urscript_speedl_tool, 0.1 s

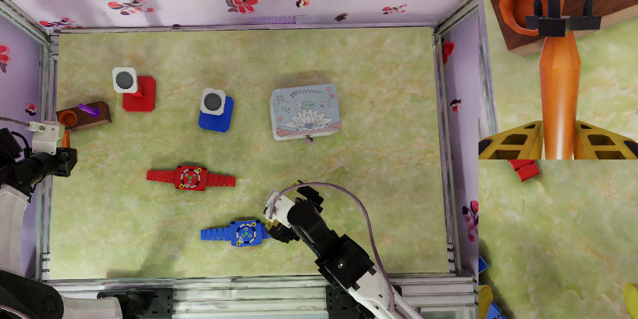R 111 774 -42, -35 84 41, 55 -17 82, 92. L -459 802 93, 1 92 40, 100 3 -9, 18. Camera 862, 0 100 9, 100 0 0

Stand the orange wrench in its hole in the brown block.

speedl(in_tool([0.030, -0.107, -0.022, 0.34, -0.18, -0.58]), a=5) # right
rq_move(0) # right
speedl(in_tool([0.008, 0.033, 0.002, -0.14, -0.18, 0.66]), a=5) # left
rq_move(243) # left
